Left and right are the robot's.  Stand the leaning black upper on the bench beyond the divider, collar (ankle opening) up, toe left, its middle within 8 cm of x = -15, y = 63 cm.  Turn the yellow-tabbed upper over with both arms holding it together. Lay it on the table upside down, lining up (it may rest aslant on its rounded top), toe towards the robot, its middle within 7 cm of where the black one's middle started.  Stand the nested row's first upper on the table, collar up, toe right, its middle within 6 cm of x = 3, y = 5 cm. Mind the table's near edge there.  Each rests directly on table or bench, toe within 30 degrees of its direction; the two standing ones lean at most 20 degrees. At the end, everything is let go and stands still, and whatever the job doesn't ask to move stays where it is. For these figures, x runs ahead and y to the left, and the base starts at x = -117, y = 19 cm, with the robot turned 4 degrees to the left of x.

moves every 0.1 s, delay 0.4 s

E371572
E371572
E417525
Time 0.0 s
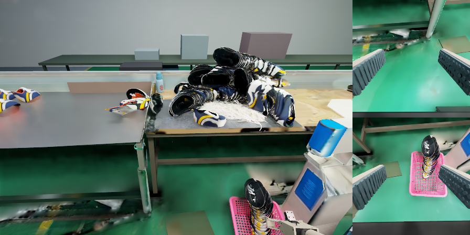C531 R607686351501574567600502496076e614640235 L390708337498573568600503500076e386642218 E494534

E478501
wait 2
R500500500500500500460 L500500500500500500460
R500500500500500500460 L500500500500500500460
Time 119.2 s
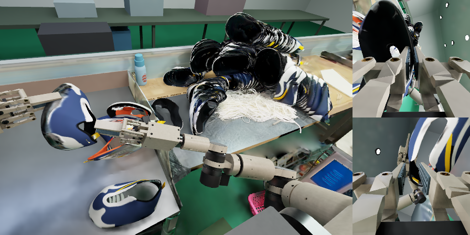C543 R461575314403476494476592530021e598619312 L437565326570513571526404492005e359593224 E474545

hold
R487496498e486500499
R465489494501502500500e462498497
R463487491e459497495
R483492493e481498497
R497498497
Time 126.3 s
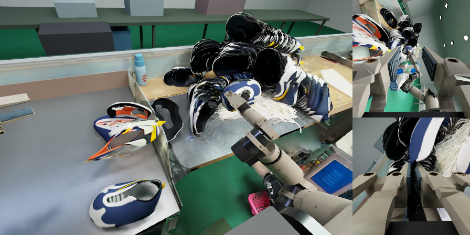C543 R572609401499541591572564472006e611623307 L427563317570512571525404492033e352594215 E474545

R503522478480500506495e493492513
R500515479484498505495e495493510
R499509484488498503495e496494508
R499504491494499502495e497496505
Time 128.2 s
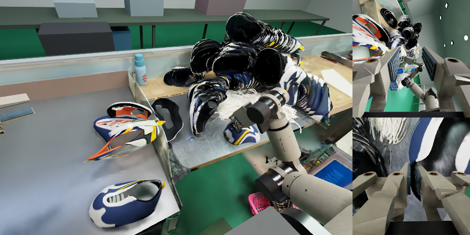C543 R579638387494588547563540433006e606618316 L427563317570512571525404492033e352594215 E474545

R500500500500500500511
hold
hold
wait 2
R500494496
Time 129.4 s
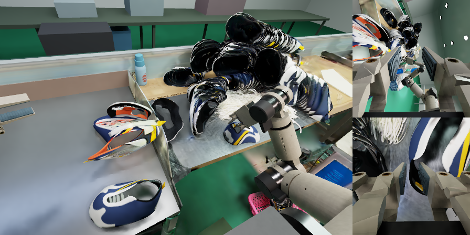C543 R580634384494588547563540433019e605616318 L427563317570512571525404492033e352594215 E474545

R500471495e500480518
R500483498e504488510
R501496501
hold
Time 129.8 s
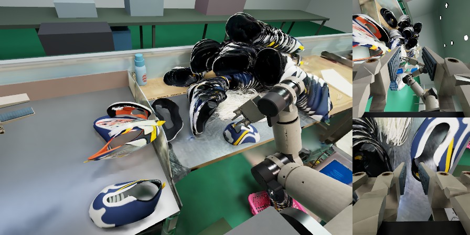C543 R580621381494588547563540433019e602611324 L427563317570512571525404492033e352594215 E474545

hold
hold
hold
hold
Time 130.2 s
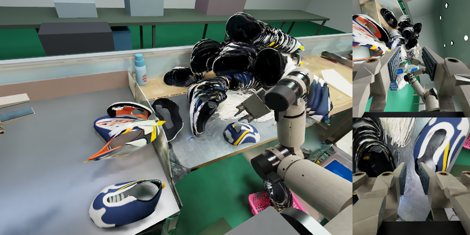C543 R580619381494588547563540433019e602607326 L427563317570512571525404492033e352594215 E474545

hold
hold
hold
hold
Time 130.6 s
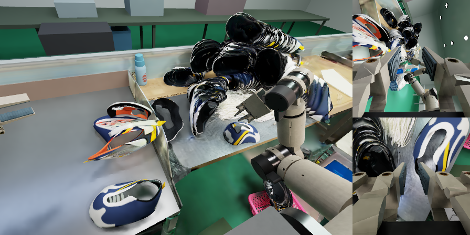C543 R580619381494588547563540433019e602607326 L427563317570512571525404492033e352594215 E474545

hold
hold
hold
hold
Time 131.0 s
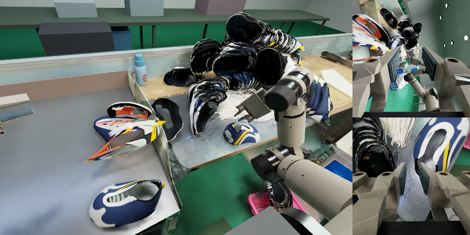C543 R580619381494588547563540433019e602607326 L427563317570512571525404492033e352594215 E474545

done
